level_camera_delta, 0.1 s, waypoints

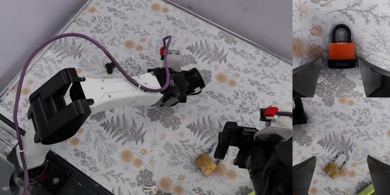R 229 557 105, 11 58 81, 99 0 -13, 93. L 64 744 293, 3 82 57, 100 -1 -5, 70. Camera 762, 0 94 34, 100 0 0

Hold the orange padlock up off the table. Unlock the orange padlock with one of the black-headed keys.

R490506512500500500474 L495459499500500501501
